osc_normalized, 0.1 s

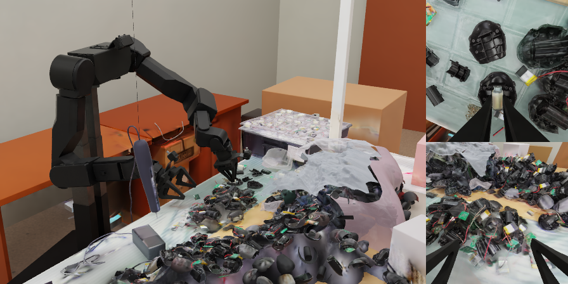R 440 -229 85, 94 -1 -35, 0 -100 3, 99. L 522 16 38, 30 14 -94, 3 -99 -14, 14. Camera 1032 -1606 804, -32 88 -34, 94 34 0

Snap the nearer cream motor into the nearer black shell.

[0.000, 0.000, 0.000, 0.000, 0.000, 0.000, -0.99, 0.003, -0.002, -0.010, 0.000, 0.000, 0.000, 1.00]
